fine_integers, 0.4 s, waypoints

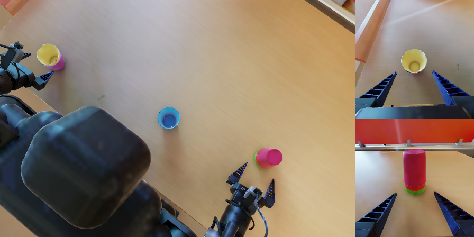R 314 -358 36, 96 10 -28, 10 -99 0, 103. L 152 462 104, 74 0 -67, 0 -100 0, 103. Camera 143 -139 1253, 12 10 -99, 61 -80 0
31431,-35841,3557,-24645,-1280,-18495,10340,15248,46195,10443,28641,26,12794,10340

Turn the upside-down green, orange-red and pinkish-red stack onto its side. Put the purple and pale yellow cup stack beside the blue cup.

36779,-35356,1197,-24640,-1321,-18485,10340,19140,46372,6584,28637,13,12786,10340
